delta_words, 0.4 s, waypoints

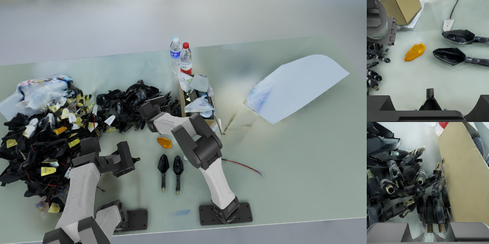R -64 826 522, 27 62 74, 92 -38 -1, 13. L -236 776 296, 58 69 43, 34 28 -90, 44. Camera 844, -1 85 53, 100 2 0

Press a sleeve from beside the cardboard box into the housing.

R left 2 down 1 away 8 tipaway 1 ccw 1 tipleft 2 open 3 L right 0 close 44
